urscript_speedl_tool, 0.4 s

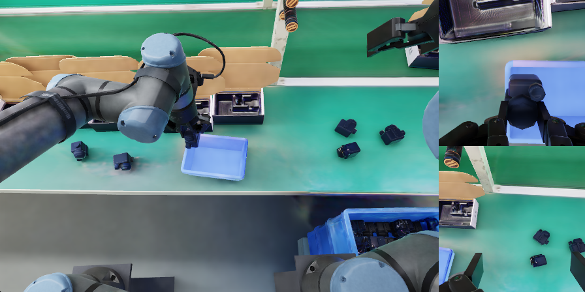R 290 341 354, -3 87 48, 100 1 3, 87. L -121 635 364, 0 100 1, 99 0 -14, 32. Camera 772, -5 89 45, 100 6 0

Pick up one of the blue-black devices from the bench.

speedl(in_tool([0.000, 0.000, 0.000, 0.00, 0.00, 0.00]), a=5) # right
rq_move(0) # right
speedl(in_tool([-0.001, 0.015, 0.004, 0.00, 0.00, 0.01]), a=5) # left
rq_move(255) # left
